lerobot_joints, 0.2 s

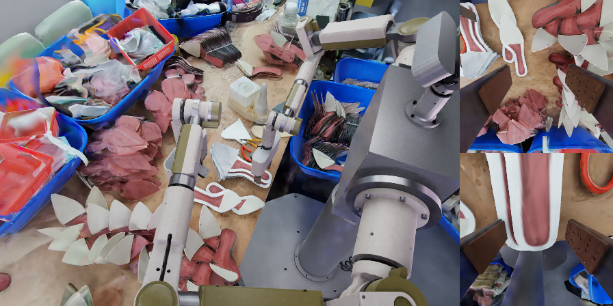R joints -31 75 -106 -121 -89 -83, 322 -85 46, 0 3 -100, -11 -99 -3, 72. L joints -9 67 -95 -99 93 111, 463 167 280, 0 0 -100, 5 100 0, 68. Camera 175 547 1073, 24 -53 -81, -91 -41 0
{"right_j1.pos": -30.8, "right_j2.pos": 74.9, "right_j3.pos": -105.8, "right_j4.pos": -120.8, "right_j5.pos": -88.6, "right_j6.pos": -83.2, "right_grip.pos": 86, "left_j1.pos": -9.3, "left_j2.pos": 67.0, "left_j3.pos": -94.8, "left_j4.pos": -98.9, "left_j5.pos": 92.9, "left_j6.pos": 110.6, "left_grip.pos": 82}

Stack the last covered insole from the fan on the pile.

{"right_j1.pos": -30.8, "right_j2.pos": 74.9, "right_j3.pos": -105.8, "right_j4.pos": -120.8, "right_j5.pos": -88.6, "right_j6.pos": -83.2, "right_grip.pos": 87, "left_j1.pos": -9.3, "left_j2.pos": 67.0, "left_j3.pos": -94.8, "left_j4.pos": -98.9, "left_j5.pos": 92.9, "left_j6.pos": 110.6, "left_grip.pos": 80}
